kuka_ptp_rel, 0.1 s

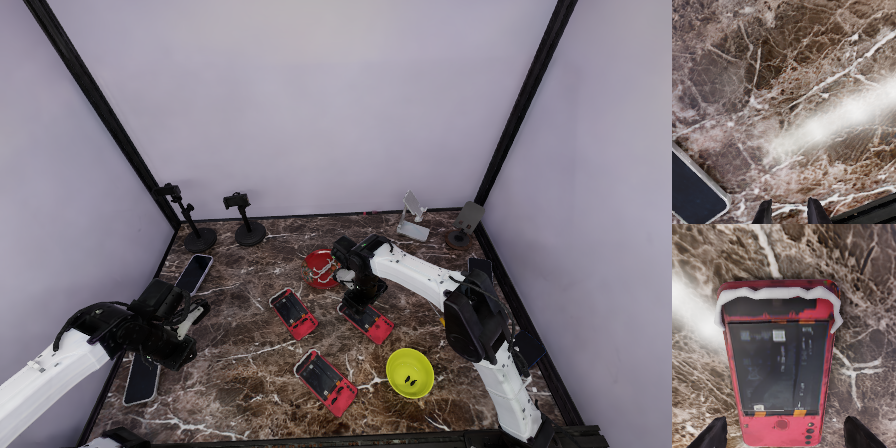R joints 45 131 113 -71 0 -4, 335 -106 59, 0 1 -100, 71 -71 0, 70. L joints -22 67 55 -68 0 3, 194 317 132, 15 -7 -99, -43 -90 0, 24. Camera -63 -41 826, 68 0 -73, -3 -100 -3

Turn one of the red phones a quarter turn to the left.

R: PTP_REL {A1 -0.02, A2 0.14, A3 -1.11, A4 1.03, A5 0.04, A6 0.25}
R: GRIP(94.8)
L: GRIP(24.7)
